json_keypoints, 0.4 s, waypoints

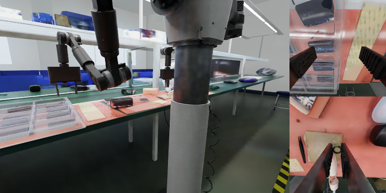R 410 -293 81, 1 1 -100, 1 -100 -1, 14. L 473 439 97, 0 0 -100, 0 -100 0, 80. Camera -361 573 237, 76 -61 -21, -63 -78 0
{"right": {"points": [408.9, -293.3, 200.6, 409.5, -275.4, 80.7, 409.8, -309.7, 80.5]}, "left": {"points": [473.6, 439.9, 217.3, 473.5, 389.3, 97.5, 473.2, 489.3, 97.1]}}

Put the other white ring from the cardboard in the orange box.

{"right": {"points": [441.8, -247.0, 199.4, 458.7, -235.0, 80.4, 460.2, -263.0, 81.1]}, "left": {"points": [473.6, 440.0, 217.2, 473.3, 389.5, 97.4, 473.1, 489.5, 96.9]}}
